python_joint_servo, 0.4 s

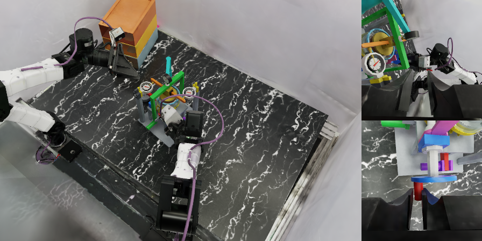R joints 29 79 45 -14 -27 -46, 278 -92 104, 30 68 -67, 95 -17 25, 15. L joints -8 65 46 10 48 -61, 294 111 298, 54 -84 -11, -27 -29 92, 26. Camera -167 -423 1105, 42 31 -85, 60 -80 1
right.servo_j([0.510, 1.386, 0.779, -0.243, -0.474, -0.811])
right.gripper.move(0.015)
left.servo_j([-0.144, 1.141, 0.806, 0.167, 0.839, -1.061])
left.gripper.move(0.026)

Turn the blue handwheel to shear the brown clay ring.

right.servo_j([0.499, 1.364, 0.877, -0.380, -0.489, -0.845])
right.gripper.move(0.008)
